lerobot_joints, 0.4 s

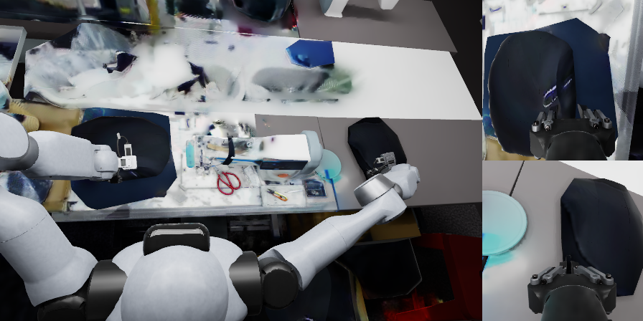R joints -135 -30 15 40 114 2 -40, 427 -843 47, 42 -22 -88, 17 -93 31, 9. L joints 104 70 -38 -121 -82 20 0, 419 234 82, 27 3 -96, -96 -10 -27, 42. Camera 0 -11 1137, 40 -19 -90, -8 -98 18
{"right_j1.pos": -134.9, "right_j2.pos": -30.1, "right_j3.pos": 15.5, "right_j4.pos": 40.2, "right_j5.pos": 114.1, "right_j6.pos": 2.2, "right_j7.pos": -40.4, "right_grip.pos": 10, "left_j1.pos": 103.6, "left_j2.pos": 69.5, "left_j3.pos": -37.8, "left_j4.pos": -121.2, "left_j5.pos": -81.8, "left_j6.pos": 19.7, "left_j7.pos": -0.2, "left_grip.pos": 47}

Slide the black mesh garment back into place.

{"right_j1.pos": -116.2, "right_j2.pos": -31.3, "right_j3.pos": 2.5, "right_j4.pos": 60.6, "right_j5.pos": 109.7, "right_j6.pos": 2.9, "right_j7.pos": -30.3, "right_grip.pos": 0, "left_j1.pos": 103.6, "left_j2.pos": 69.5, "left_j3.pos": -37.8, "left_j4.pos": -121.2, "left_j5.pos": -81.8, "left_j6.pos": 19.7, "left_j7.pos": -0.2, "left_grip.pos": 48}
